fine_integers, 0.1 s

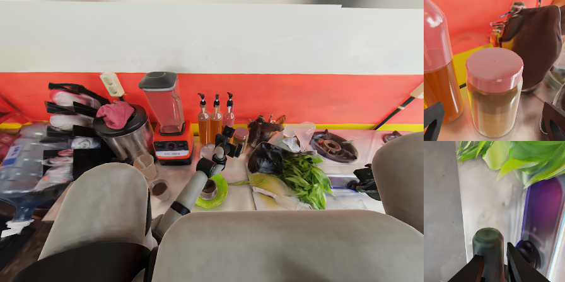R 288 -524 146, 1 14 -99, 100 1 1, 18. L 543 -60 156, 78 -58 -22, -59 -80 1, 89. Base. Camera 66 60 636, 70 -1 -71, -1 -100 1
28775,-52392,14649,-21360,-21680,-1602,1794,54281,-6012,15622,20758,-6753,16594,8909,0,0,0

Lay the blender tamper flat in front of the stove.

28049,-52230,13080,-21315,-21559,-1621,0,54468,-6151,15319,20727,-6713,16656,8997,0,0,-1
